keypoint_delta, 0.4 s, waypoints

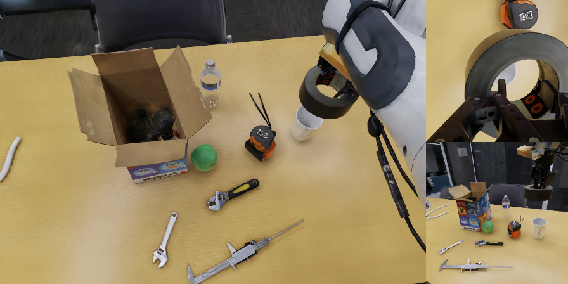R 270 558 435, -15 98 12, -70 -20 68, 47. Camera 866, 0 89 46, 100 0 0

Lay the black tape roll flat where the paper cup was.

R544543498516504495474497491
